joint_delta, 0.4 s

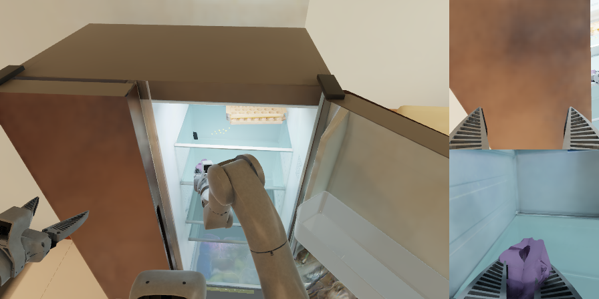R joints 95 18 -157 -128 -161 55 0, 664 7 38, 91 20 -37, 19 -98 -6, 39. L joints 129 14 -163 -150 -132 58 -21, 248 331 284, 93 0 -36, -11 -96 -26, 119. Camera -197 -103 851, 78 2 -63, 2 -100 0

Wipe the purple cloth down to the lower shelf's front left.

R542482519463509497497461
